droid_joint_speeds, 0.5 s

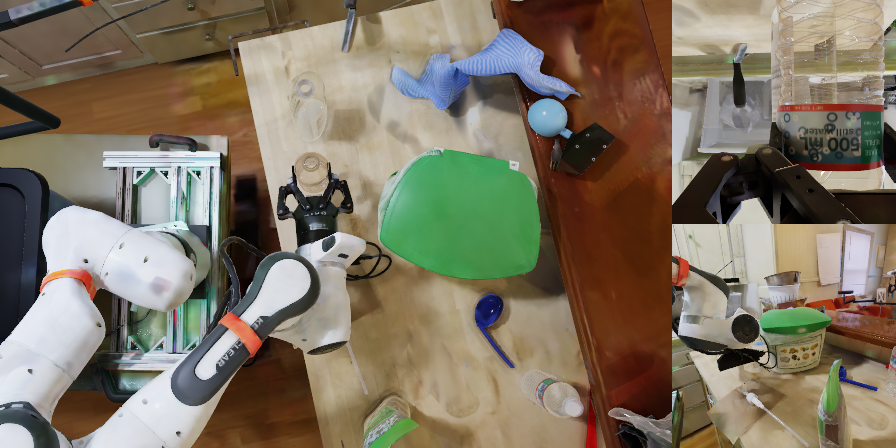R joints 65 -59 -85 -165 12 136 -111, 306 177 142, -11 93 -35, -99 -11 1, 63. Camera 355 -10 1139, 0 8 -100, 100 1 0

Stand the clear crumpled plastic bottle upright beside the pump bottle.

[0.00, 0.07, 0.05, 0.00, 0.11, -0.02, -0.07, 0.74]
